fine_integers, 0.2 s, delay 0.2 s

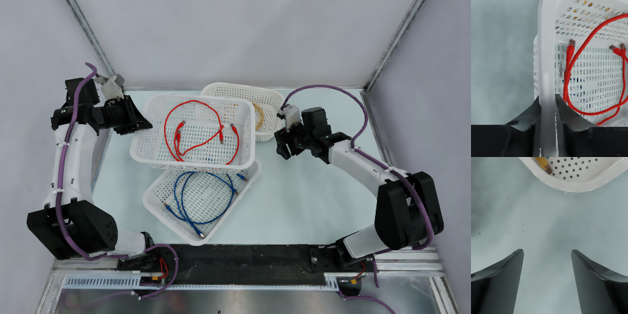R 364 -143 112, 57 45 -69, 62 -78 -1, 57. L 355 308 248, 66 -37 -65, -5 -89 46, 13. Camera -123 15 854, 51 2 -86, 1 -100 -2
36386,-14318,11153,-25167,-8705,-10827,5705,35458,30757,24788,24960,1733,9561,1338

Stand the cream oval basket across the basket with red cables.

44023,-14867,12981,-26218,-2481,-11816,5767,34090,26824,24639,23166,-3378,7215,0
